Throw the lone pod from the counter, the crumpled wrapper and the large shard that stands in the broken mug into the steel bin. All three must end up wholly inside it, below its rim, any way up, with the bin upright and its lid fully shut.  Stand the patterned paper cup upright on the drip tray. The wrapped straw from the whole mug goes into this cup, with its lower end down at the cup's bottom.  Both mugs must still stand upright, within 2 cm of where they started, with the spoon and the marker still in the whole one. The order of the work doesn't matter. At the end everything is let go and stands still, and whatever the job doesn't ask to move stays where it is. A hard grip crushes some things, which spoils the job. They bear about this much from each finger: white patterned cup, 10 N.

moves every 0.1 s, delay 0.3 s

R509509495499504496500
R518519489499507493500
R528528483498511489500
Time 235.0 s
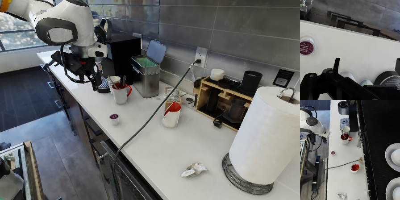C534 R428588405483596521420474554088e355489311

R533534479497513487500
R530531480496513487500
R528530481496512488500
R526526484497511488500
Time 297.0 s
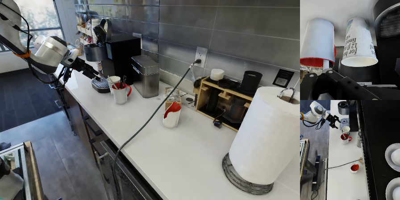C534 R423603465569568525466500594088e364495351

R496503495
R497503495
R499501496
R501499497
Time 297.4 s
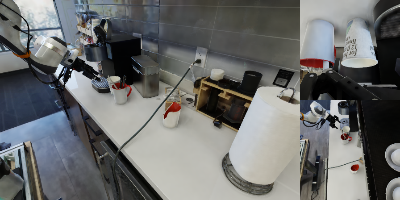C534 R422603465569568525465500594088e364495351

R501498498
R501498499
R500498499
R499498499
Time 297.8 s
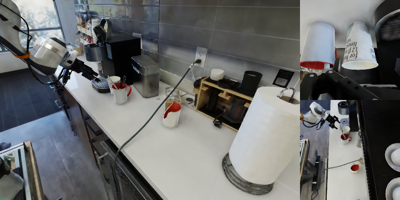C534 R422604464569567525465501594088e364495351

R499498499
hold
hold
hold
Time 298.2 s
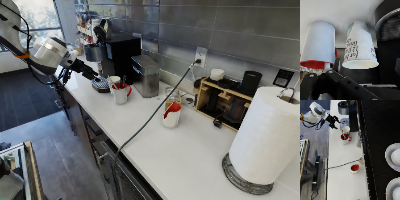C534 R422604464569568526465500594088e364495351

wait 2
R509510503
R518520507
R527530510500499499500
R533536514
R528530515
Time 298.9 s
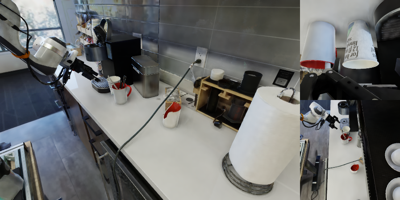C534 R422604464569568526464500593088e364495352

R527526518
R525521520
R523517520
R523514519
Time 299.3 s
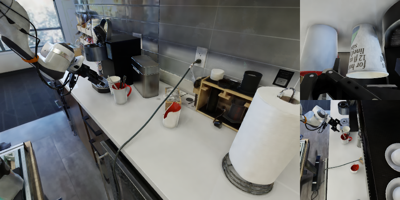C534 R430612464569568526464501593088e365498357

R522511517
R520508516
R516507514
R514506513
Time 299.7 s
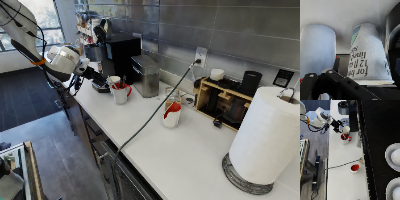C534 R435616466569568526464501593088e365501362

R514506513
R514506513
R515506513
R515507512
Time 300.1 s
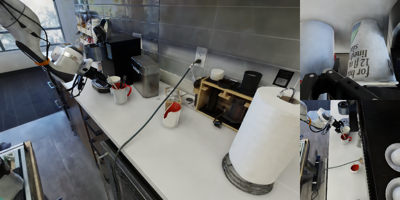C534 R438616468569567526464500593088e366502364

R512507511
R509507509
R507506509
R506506508
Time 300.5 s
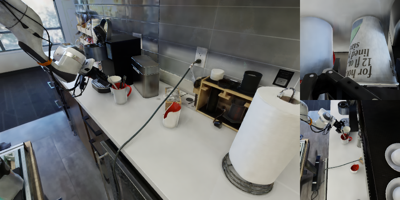C534 R440616469569567526464500593088e366503365

R506505508
R506505508
R505505507
R504505505
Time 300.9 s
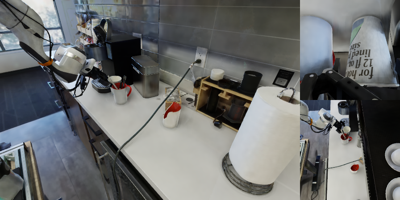C534 R441616469569567527464500593088e366503366

R501503503
R499501501
R498500500
R498499499
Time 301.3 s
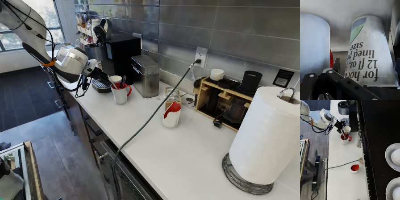C534 R443618471570567527464501593088e367505368

R498499498
R499499498
R499499498
R499499498
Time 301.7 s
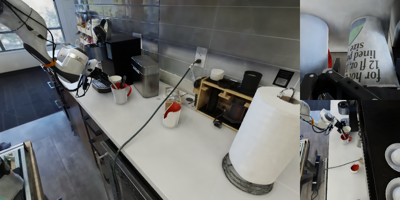C534 R442618472569567527464501593088e367505369

R499499498
R499499498
R500499498
R500499498
R500499498
R499499498
R499499498
R499499498
R499499498
R499500498
R500500498
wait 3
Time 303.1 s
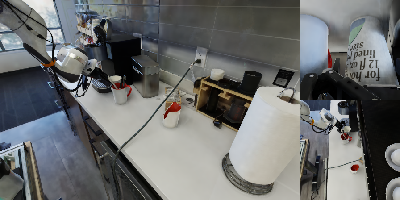C534 R442618471569567527464500593088e367505368

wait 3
R500500500500500500489
R500500500500500500489
R500500500500500500491
hold
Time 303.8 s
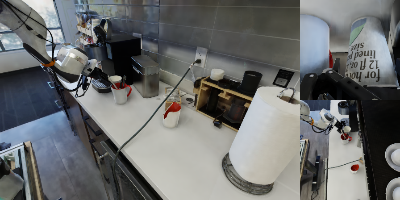C534 R442618471569567526464501593086e367505368

hold
hold
hold
hold
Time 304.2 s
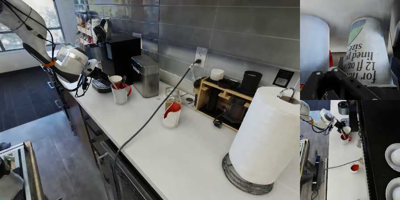C534 R442617471569567526464501593077e367504367

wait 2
R494491496
R489482491500499500500
R485470490500495500500
R482461490500492500500
R480458498500485500500
R477458507500479500500
R470472518501478500500
R467486524501479500500
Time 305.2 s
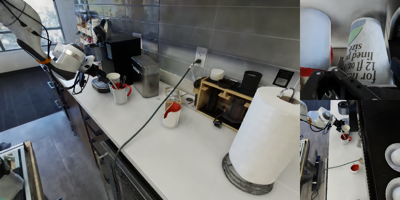C534 R438609470567568530459501591077e367500361

R468498526500482500500
R477503520500488499500
R482506520500492499500
R486508521501494499500
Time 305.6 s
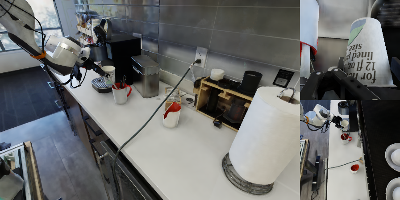C534 R429601475560568543442500581077e368497355

R488509523501495499500
R490509525501496499500
R492508524501497499500
R494507522
